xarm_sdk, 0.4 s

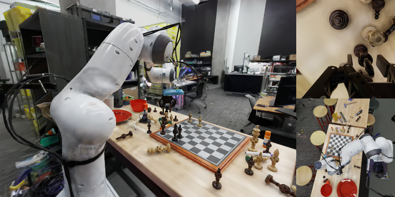R 654 266 49, -1 0 -100, -87 50 1, 45. Camera -97 -389 391, 64 73 -24, 75 -66 0
arm.set_servo_cartesian([653.9, 266.2, 48.6, 179.7, -0.1, -120.0])
arm.set_gripper_position(455)

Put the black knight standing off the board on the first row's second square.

arm.set_servo_cartesian([652.8, 264.3, 50.4, 179.9, -0.1, -120.1])
arm.set_gripper_position(457)
